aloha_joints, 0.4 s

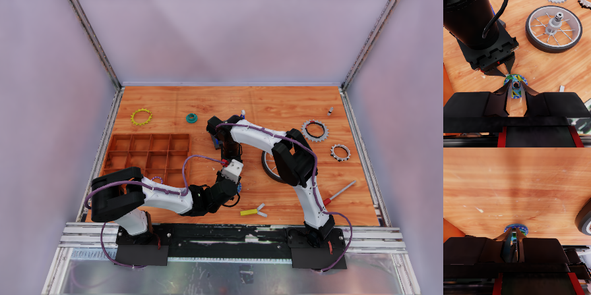R joints 47 125 98 -64 -1 44, 244 -4 33, -4 0 -100, 4 -100 0, 11. L joints -73 89 33 22 -39 -22, 193 -13 64, 78 -44 -45, -50 -87 -1, 22. Camera -181 8 936, 51 3 -86, 2 -100 -2
[-1.282, 1.552, 0.569, 0.391, -0.677, -0.376, 0.24, 0.816, 2.184, 1.714, -1.123, -0.016, 0.773, 0.12]

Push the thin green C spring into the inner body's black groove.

[-1.285, 1.551, 0.569, 0.390, -0.675, -0.380, 0.00, 0.829, 2.197, 1.698, -1.140, -0.026, 0.788, 0.00]
